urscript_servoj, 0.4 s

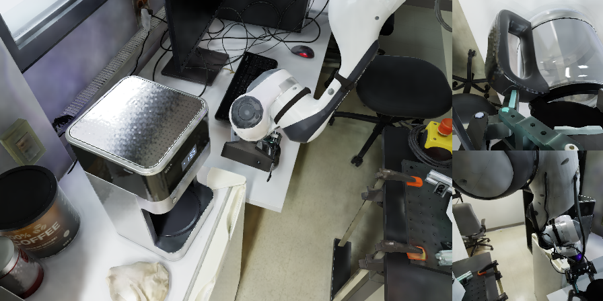R joints -41 52 37 -111 -87 119 150, 567 -165 28, 1 -57 -82, 100 -7 6, 87. Camera 463 524 787, 18 -61 -77, -96 -29 0
servoj([-0.7130, 0.9121, 0.6423, -1.9352, -1.5163, 2.0721, 2.6186])
rq_move(1)

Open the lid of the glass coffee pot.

servoj([-0.7420, 0.8236, 0.6664, -2.0169, -1.5168, 2.0766, 2.6128])
